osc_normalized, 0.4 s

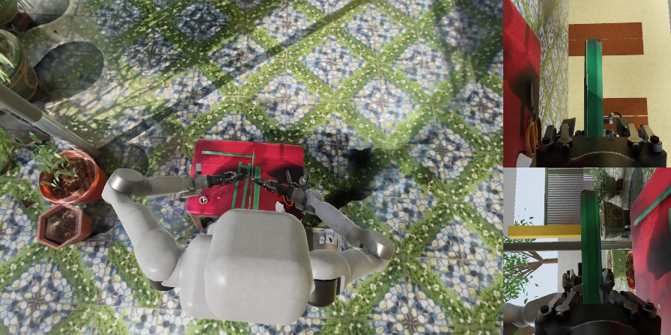R 381 -15 177, 26 97 -1, 0 -1 -100, 22. L 403 19 176, 25 -97 -1, 0 -1 100, 54. Camera 50 -19 1378, 31 2 -95, 8 -100 1

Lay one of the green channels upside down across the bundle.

[0.003, 0.001, -0.003, 0.000, 0.000, 0.000, 0.64, 0.000, -0.081, 0.003, 0.000, 0.000, 0.000, -0.23]
